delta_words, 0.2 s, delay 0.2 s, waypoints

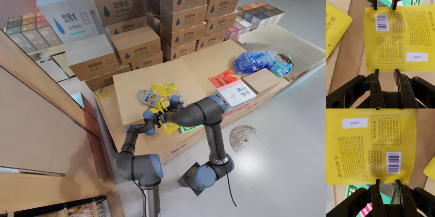R 77 1191 613, -7 100 -4, -55 -1 84, 33. L -44 1194 536, 27 95 17, 49 1 -87, 32. Camera 1376, 0 86 51, 100 0 0

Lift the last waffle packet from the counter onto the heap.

R left 40 up 70 away 70 tipaway 1 ccw 4 tipright 1 close 1 L left 30 up 70 away 60 tipaway 1 ccw 4 tipright 1 close 1
